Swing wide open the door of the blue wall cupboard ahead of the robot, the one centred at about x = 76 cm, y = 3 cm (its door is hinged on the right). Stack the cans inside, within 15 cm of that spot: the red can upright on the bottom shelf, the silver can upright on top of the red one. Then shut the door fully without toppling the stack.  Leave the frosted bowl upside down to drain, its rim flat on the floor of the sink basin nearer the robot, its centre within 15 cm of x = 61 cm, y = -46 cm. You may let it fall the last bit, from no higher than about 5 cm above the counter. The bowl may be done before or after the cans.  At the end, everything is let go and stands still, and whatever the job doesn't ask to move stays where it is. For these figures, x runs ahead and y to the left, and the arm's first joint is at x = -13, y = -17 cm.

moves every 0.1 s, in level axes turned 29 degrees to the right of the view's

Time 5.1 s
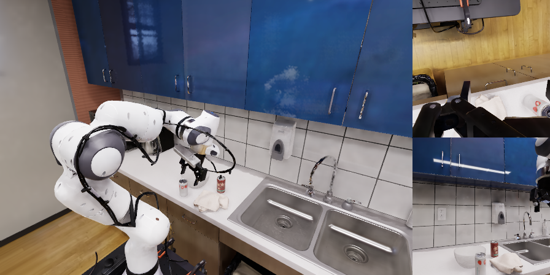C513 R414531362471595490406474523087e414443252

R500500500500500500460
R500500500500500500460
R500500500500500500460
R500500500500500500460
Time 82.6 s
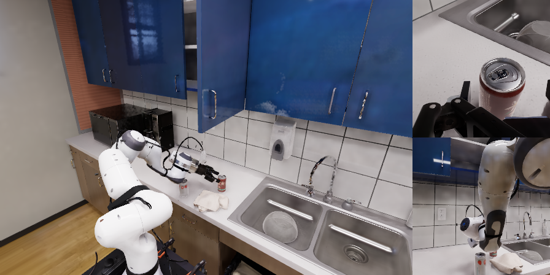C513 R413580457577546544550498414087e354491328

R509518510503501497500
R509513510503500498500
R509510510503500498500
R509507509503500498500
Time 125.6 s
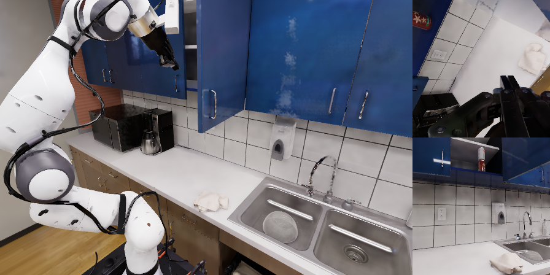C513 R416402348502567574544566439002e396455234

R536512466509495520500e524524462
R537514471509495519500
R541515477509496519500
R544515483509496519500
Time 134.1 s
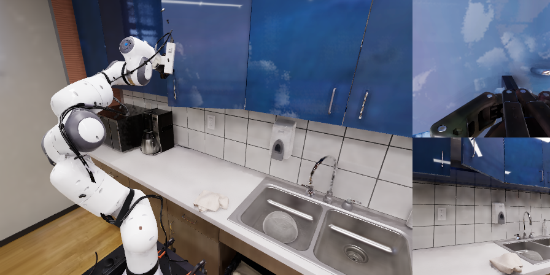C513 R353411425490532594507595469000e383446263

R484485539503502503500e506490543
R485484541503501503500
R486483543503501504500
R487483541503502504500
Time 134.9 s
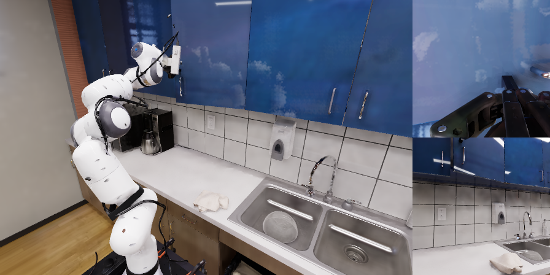C513 R347412450495529596506596471000e382445287

R494479527503501504500
R497478523503501504500
R497478519503501504500
R496479518503501503500
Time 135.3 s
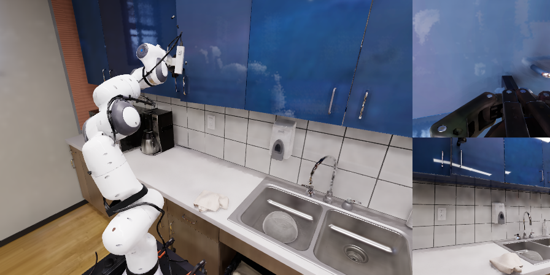C513 R347412458496527596505596473000e382446296

R497481512502501503500
R498482510502502503500
R497483508502502503500
R496484507502502503500
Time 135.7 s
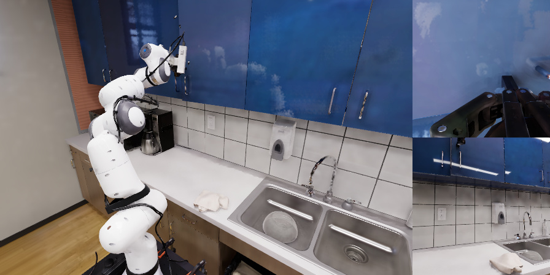C513 R347411463496526596505596474000e382448301

R496485507502502503500
R496486507501502503500
R496486506501502503500
R496486506501502502500
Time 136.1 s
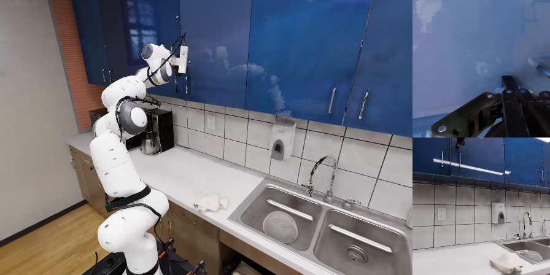C513 R347410466496525597504597475000e381449305

R495487503
R495487500
R495487498
R495487496
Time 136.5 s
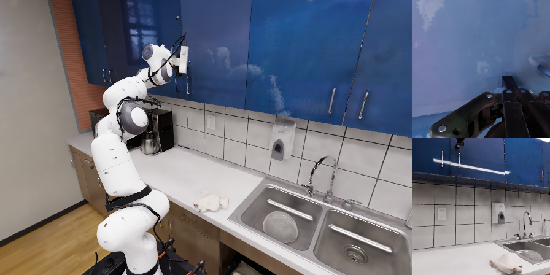C513 R347410468497524597504597476000e380450307

R495488495
R496489496
R497492497
R499496499
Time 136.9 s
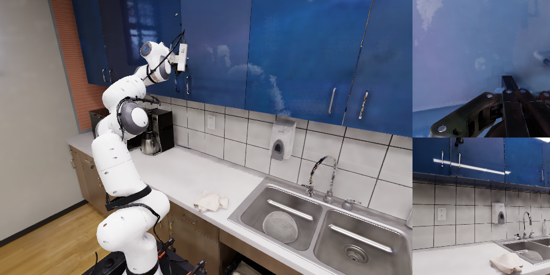C513 R346407466497525597503597475000e380450307

hold
hold
hold
hold
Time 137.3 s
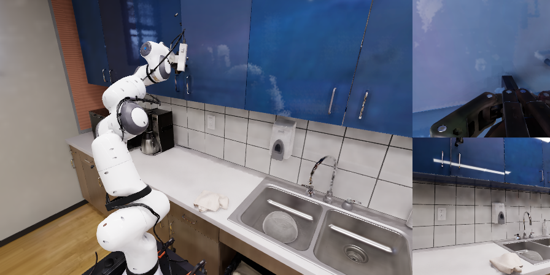C513 R346407467497525597502597475000e380451308

hold
R500500502
R501500504
R501500505
R501500506
R500499506
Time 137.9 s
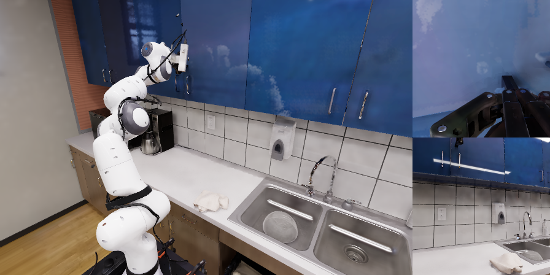C513 R347407468497525597501597475000e380451309

R500499506501500499500
R500499506
R500499506
R500498506
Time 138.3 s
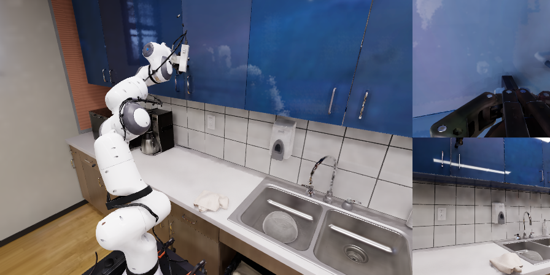C513 R347408470497525597500597475000e380452311

R500498507
R501498509501501498500
R500500500500500500500
hold
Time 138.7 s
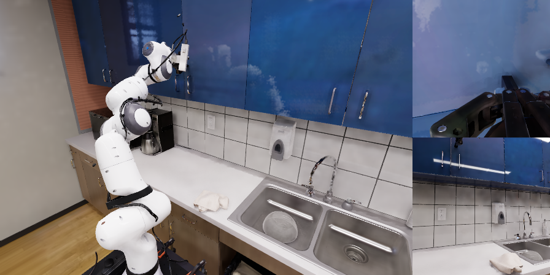C513 R346407470497525597500597475000e380452312

R500501495
R500501495
R500501481500500500521
R501501467501500500521
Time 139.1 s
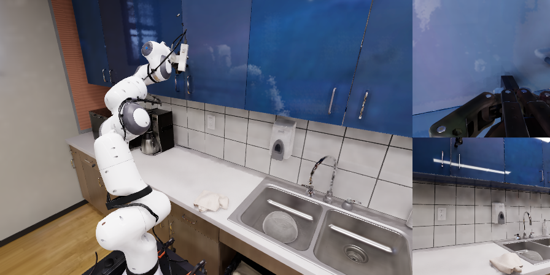C513 R346407469498525597500597475002e380452311

R502501455501500500540
R502505449500498500533
R504511464499497501524
R506516470498497501537
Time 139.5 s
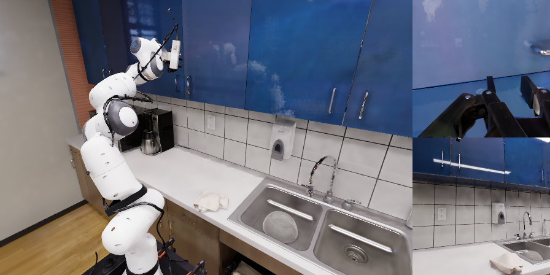C513 R345403454499524597500597476041e380447295

R507517476499498500529
R506515476499498500520
R504513482500498499511
R504512485500499499525
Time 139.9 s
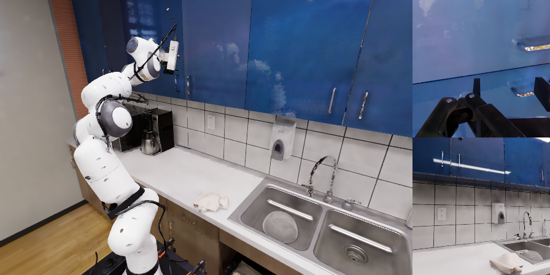C513 R346405447497526597498597474066e381445287

R505511488501500498522
R505511488501500498520
R504510489501500498510
R504509489
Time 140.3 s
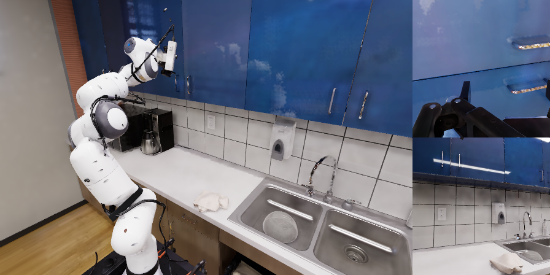C513 R346405443498526597499597474087e381445283

R504509490
R505509491
R505510491
R505510494
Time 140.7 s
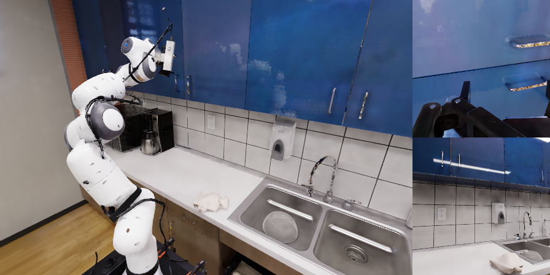C513 R346405440498526597499597474087e381445280

R505510497
R504510499
R504510501
R504509501
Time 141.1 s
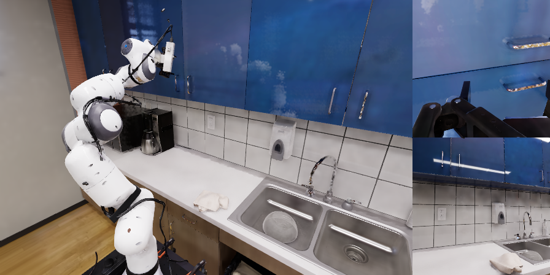C513 R347406439498525597498597475087e381445279

R502506501
R501503500
hold
hold
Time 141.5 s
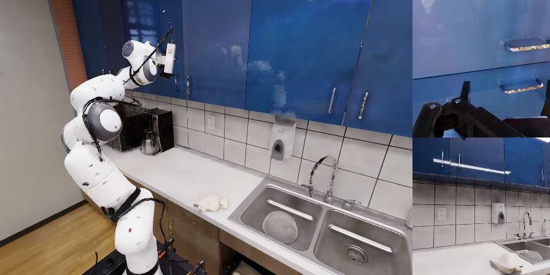C513 R347408439498525597500597475087e381445278

R499498500
hold
hold
hold
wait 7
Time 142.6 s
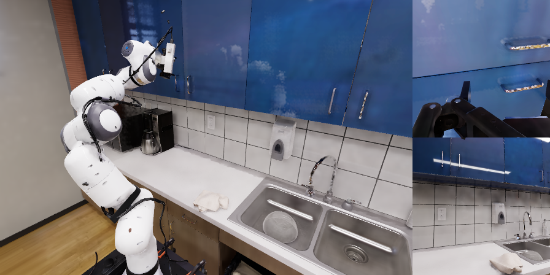C513 R347407439497525597500597475087e381445278

hold
hold
hold
hold
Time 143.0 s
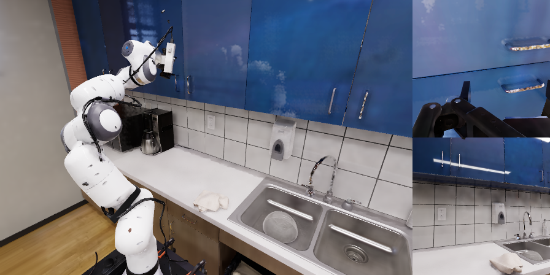C513 R347407439498525597500597475087e381445278

done
